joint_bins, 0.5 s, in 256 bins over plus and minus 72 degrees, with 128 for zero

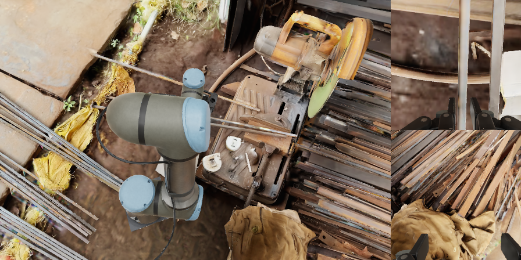R joints -73 -55 -112 -78 83 14, 375 -276 598, 47 0 -88, 2 -100 1, 88. L joints -26 -104 -136 -28 91 99, 295 523 158, 0 1 -100, -58 -82 0, 21. Camera 112 -20 1420, 12 35 -93, 94 -34 0

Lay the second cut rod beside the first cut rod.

128 128 128 128 128 128 255 128 128 128 127 128 128 0
